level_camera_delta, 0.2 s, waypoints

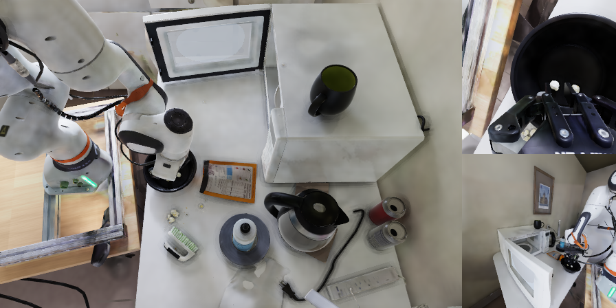R -211 911 395, -26 97 2, 82 21 53, 27. Camera 960, 0 89 46, 100 0 0

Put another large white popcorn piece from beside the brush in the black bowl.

R508456463499519499501
